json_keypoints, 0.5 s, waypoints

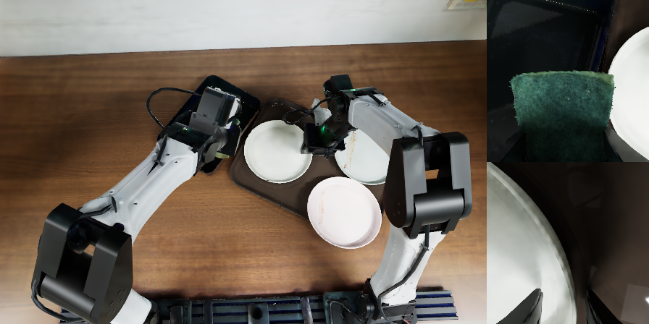R 390 -160 20, -2 29 -96, 1 -96 -29, 30. L 407 63 112, 51 -16 -84, -31 -95 0, 42. Camera 70 26 790, 36 -1 -93, -4 -100 0
{"right": {"points": [393.0, -194.8, 135.5, 390.3, -136.4, 27.7, 390.7, -184.5, 13.3]}, "left": {"points": [346.2, 83.2, 213.8, 397.6, 33.8, 112.3, 417.2, 93.1, 112.6]}}

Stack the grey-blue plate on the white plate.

{"right": {"points": [390.3, -222.6, 192.2, 387.5, -164.2, 84.3, 388.2, -213.8, 69.8]}, "left": {"points": [346.1, 83.2, 213.8, 404.1, 54.0, 112.3, 410.3, 73.0, 112.4]}}
